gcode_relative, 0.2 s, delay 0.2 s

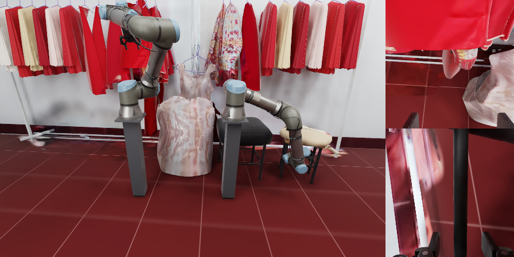R 364 -997 153, 77 -26 -58, -55 18 -82, 52. L 373 397 1046, 46 -1 -89, 0 -100 2, 88. Camera -1245 -116 1074, 92 3 -38, 4 -100 0

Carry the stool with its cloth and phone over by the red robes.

T1 G91 G1 X-0.4 Y0.3 Z-0.1 A0.4 B0.8 C0.0 S0.0
